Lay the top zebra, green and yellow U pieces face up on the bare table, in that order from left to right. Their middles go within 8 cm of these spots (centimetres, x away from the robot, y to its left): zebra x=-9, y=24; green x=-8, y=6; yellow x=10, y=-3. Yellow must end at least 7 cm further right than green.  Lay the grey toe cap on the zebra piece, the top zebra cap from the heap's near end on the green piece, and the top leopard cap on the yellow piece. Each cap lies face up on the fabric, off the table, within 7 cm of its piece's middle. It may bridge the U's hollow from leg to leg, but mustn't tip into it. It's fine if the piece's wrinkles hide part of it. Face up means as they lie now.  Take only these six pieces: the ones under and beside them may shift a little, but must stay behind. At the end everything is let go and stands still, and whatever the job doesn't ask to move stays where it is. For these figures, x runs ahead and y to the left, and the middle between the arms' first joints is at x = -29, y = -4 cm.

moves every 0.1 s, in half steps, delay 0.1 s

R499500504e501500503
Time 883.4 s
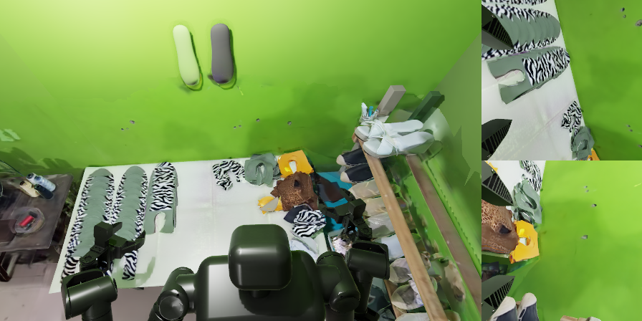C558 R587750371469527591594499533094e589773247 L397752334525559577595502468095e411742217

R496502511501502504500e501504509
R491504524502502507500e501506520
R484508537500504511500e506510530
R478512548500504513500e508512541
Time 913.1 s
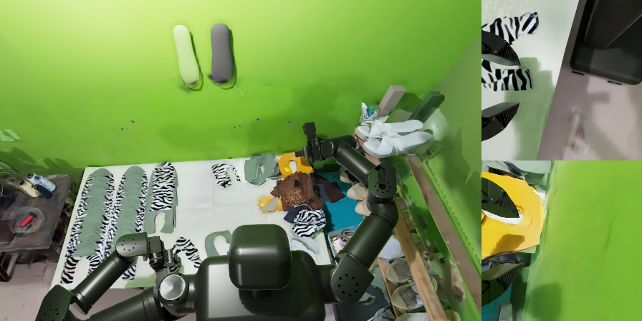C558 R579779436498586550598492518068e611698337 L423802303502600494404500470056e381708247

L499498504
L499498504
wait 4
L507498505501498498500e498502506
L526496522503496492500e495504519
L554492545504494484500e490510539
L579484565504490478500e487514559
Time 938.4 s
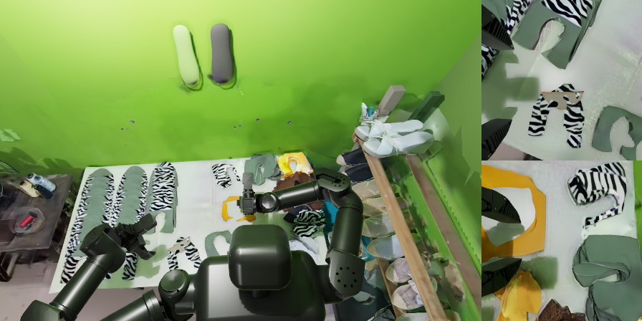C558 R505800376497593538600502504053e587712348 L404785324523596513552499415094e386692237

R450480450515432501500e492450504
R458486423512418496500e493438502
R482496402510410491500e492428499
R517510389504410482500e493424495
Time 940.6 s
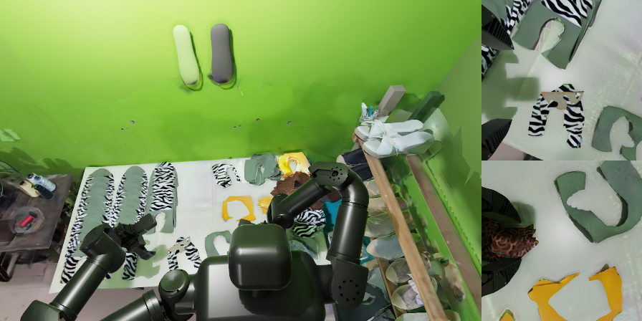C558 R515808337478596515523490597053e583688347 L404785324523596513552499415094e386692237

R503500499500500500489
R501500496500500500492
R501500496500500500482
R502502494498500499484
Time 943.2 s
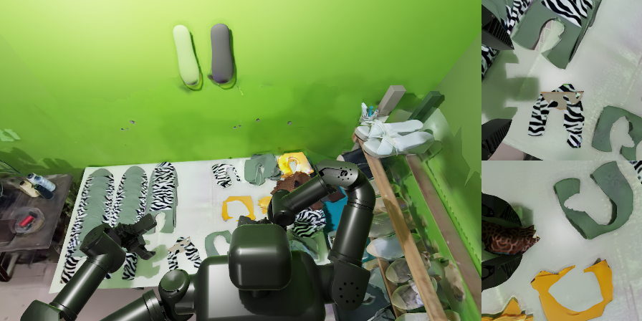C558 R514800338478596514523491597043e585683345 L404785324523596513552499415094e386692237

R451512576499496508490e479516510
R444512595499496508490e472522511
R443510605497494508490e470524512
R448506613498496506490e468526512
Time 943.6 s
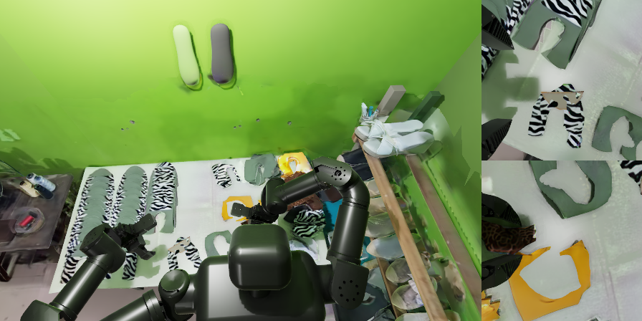C558 R504802354471595511518494598043e581686347 L404785324523596513552499415094e386692237

R457502612497498503490e468528512
R466498605497500503490e469528510
R477496594497502503490e472524507
R487496576496502501490e476522506
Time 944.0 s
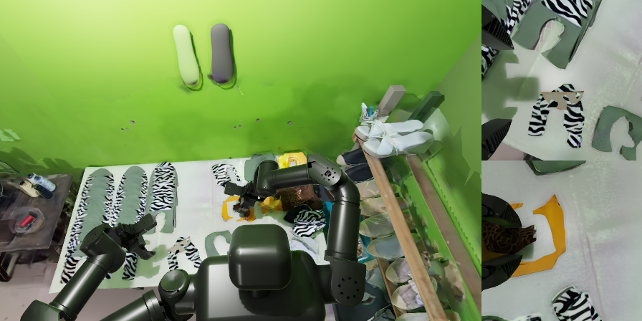C558 R496802378468595507516498599043e575692349 L404785324523596513552499415094e386692237

R492498557e482518504
R494498534497502501490e489512502
R498500510e496506501
hold
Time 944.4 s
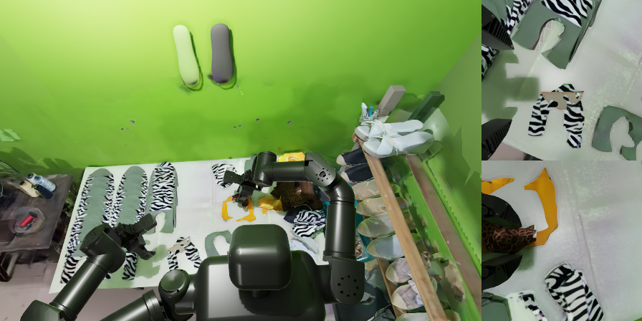C558 R495801386468595506517499599043e572694350 L404785324523596513552499415094e386692237

R499502497
R499504497
R499504497
hold
hold
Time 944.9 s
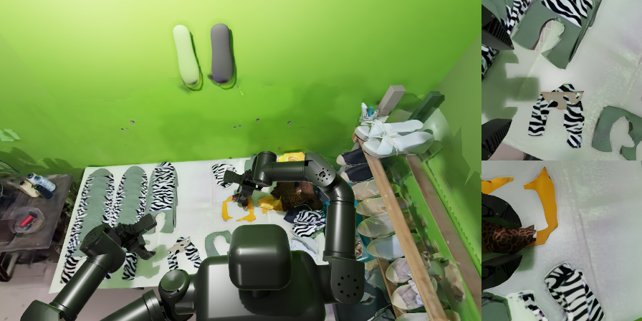C558 R495802386468595506517500599043e572695350 L404785324523596513552499415094e386692237

hold
R499518497
R498534495
R500532494
R501522498
R499510502500500500514e504518501
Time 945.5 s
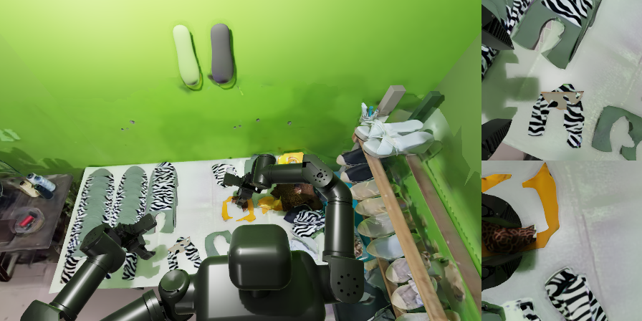C558 R494807385468595505517500599043e571698350 L404785324523596513552499415094e386692237

R500504500500500500512e506514500
R498498499500502500509
hold
hold
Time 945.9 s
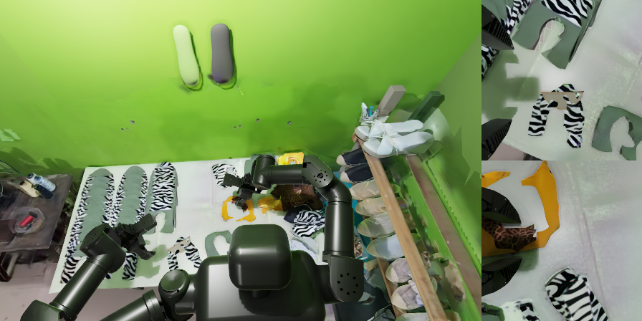C558 R494808385469595506517500599053e572699351 L404785324523596513552499415094e386692237

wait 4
R500490500
R502478501
R504460501500500500506
R508448501500500500506
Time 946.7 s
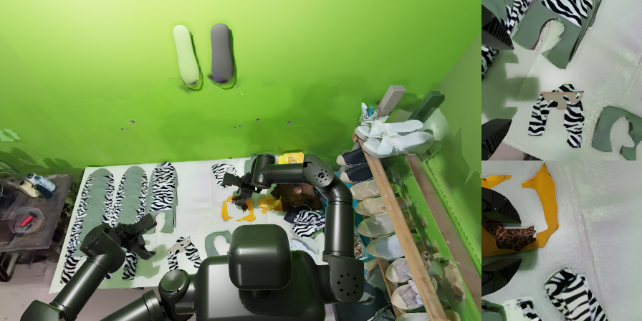C558 R494805385469595506517500599054e572698350 L404785324523596513552499415094e386692237

R504464501e518490496
R502488501e513504500
R499502496
hold
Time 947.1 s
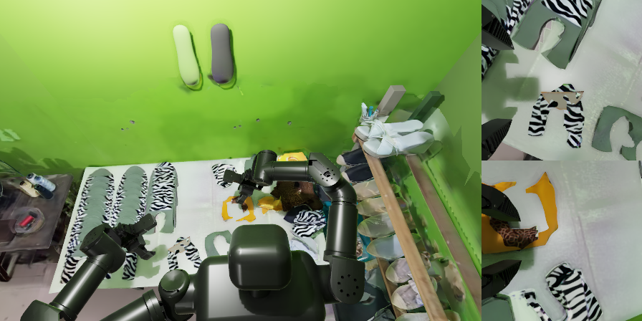C558 R495799385469595506517499599058e575695350 L404785324523596513552499415094e386692237

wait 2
R513500498e509498499
R544500497502500494500e525490496
R587496495505500487500e544478490
R624492488505500481500e564466483
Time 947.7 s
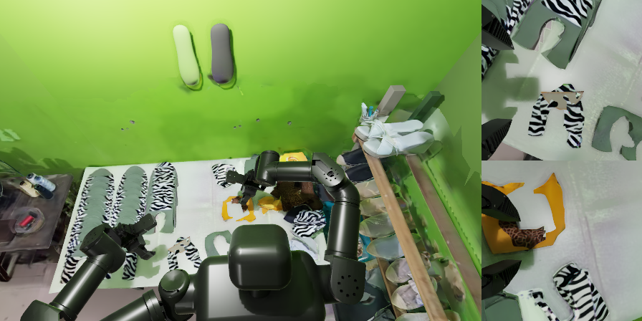C558 R501799384471596507517498599058e579694349 L404785324523596513552499415094e386692237

R649486476504500476500e580460472
R664482460504500476500e593460461
R665478443504500476500e602460448
R660476424504498478500e604466438
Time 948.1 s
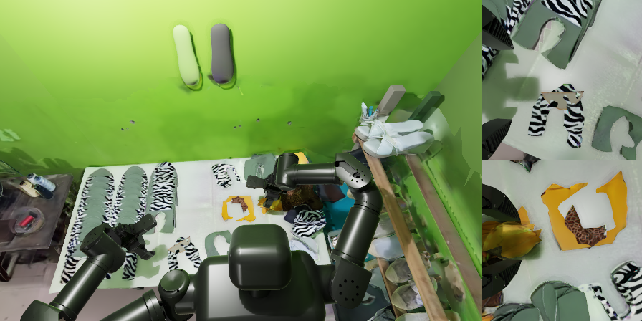C558 R537795376490599510517491598058e599686340 L404785324523596513552499415094e386692237

R642476409502496482500e603474427
R622478400503496486500e596486422
R594480398503492491500e587496419
R570484402502492494500e575506423
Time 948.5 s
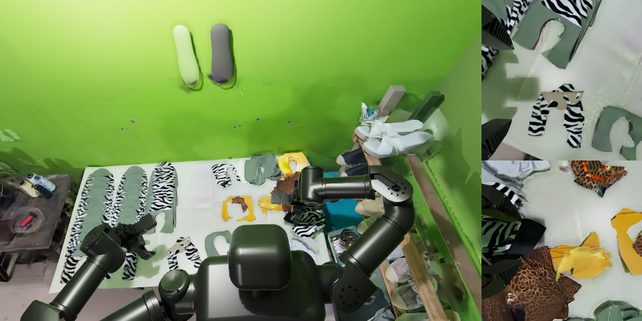C558 R561791360500599512513488598058e616683328 L404785324523596513552499415094e386692237

R547488411503492497500e561512431
R529490427504492499500e546514442
R515492446504492501500e533514457
R509496469e520510475
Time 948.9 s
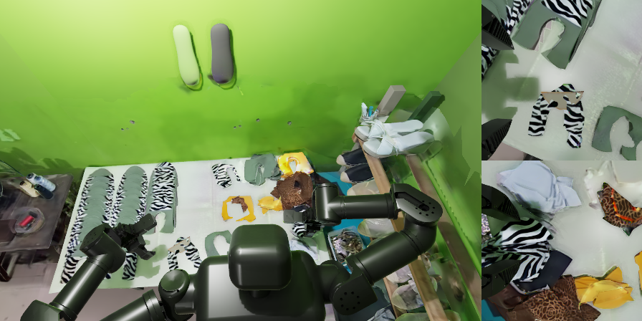C558 R570789343501599515508485599058e628685315 L404785324523596513552499415094e386692237

R503500486e505504491
hold
hold
hold
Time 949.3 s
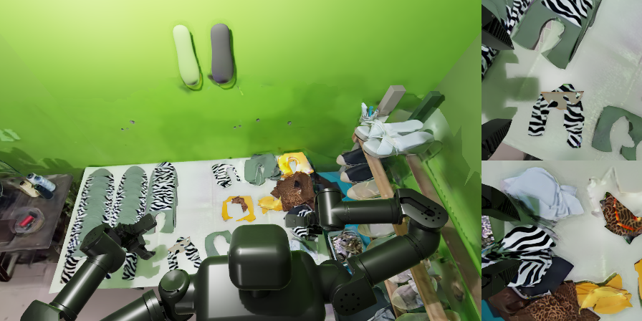C558 R571789340500599516506484599058e630686312 L404785324523596513552499415094e386692237

hold
R500518500
R498538499
R499548497498502499500
R499548497e479508535
R501536498e485506524
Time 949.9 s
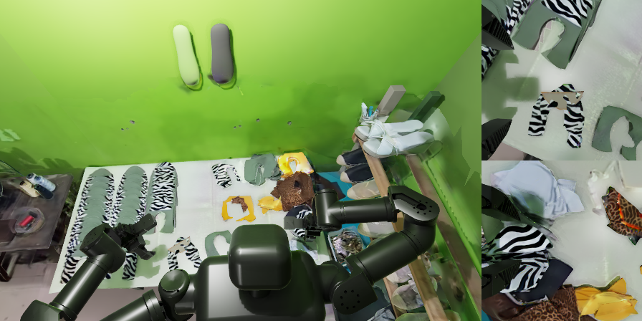C558 R570796341501599516507484598058e629688315 L404785324523596513552499415094e386692237

R507524498
R504514501
R502510501
R502506501498500499494
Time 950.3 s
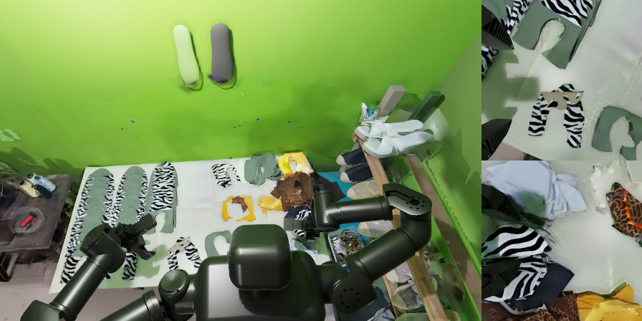C558 R571800341501599516507484599058e628689318 L404785324523596513552499415094e386692237

R501502498498500499494
R501498498500500500489
R499498497500500500492
R499500497500500500483
